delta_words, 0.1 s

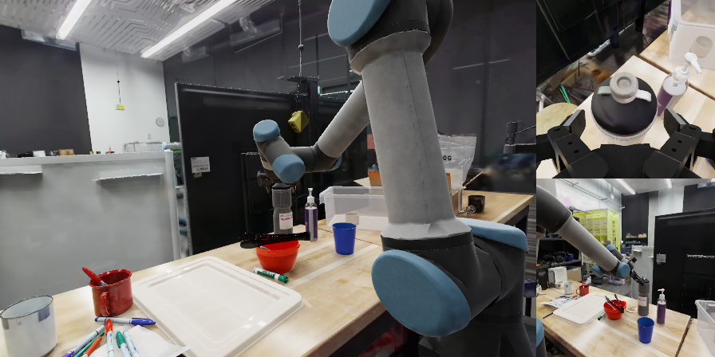R 41 140 946, 16 71 69, 98 0 -22, 85. Camera 361, 0 10 99, 100 4 0

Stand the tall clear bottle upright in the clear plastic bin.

R right 2 down 7 away 10 tipaway 0 open 1
